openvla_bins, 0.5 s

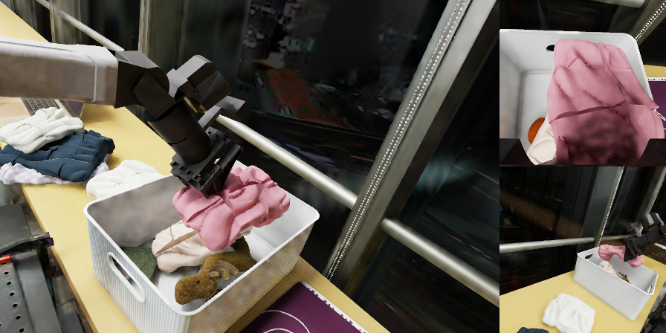R -79 57 579, 37 56 74, 70 35 -62, 40. Camera 551, 21 -85 -48

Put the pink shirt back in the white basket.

112 153 131 119 121 139 0
